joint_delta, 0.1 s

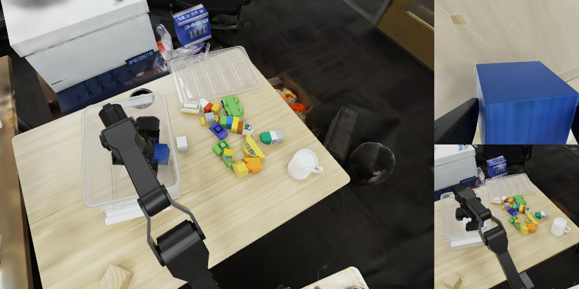R joints 11 143 129 -63 16 -58, 534 55 61, 26 -23 -94, 87 -35 33, 54. Camera 152 5 749, 44 -17 -88, -37 -93 0

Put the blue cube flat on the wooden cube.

R507469516469490483491
